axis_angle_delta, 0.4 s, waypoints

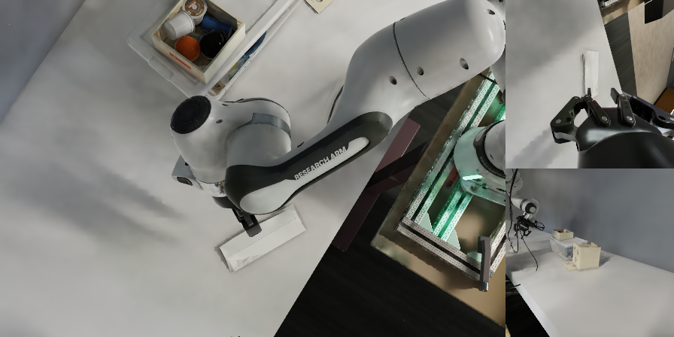R 427 -376 117, 24 44 -87, 42 76 50, 51. Camera 450 -354 1221, -10 -6 -99, -54 84 0

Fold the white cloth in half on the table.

position: 0.5 -0.1 0.3; rotation: 0.47 -0.67 0.58 0.3; gripper: 5.0
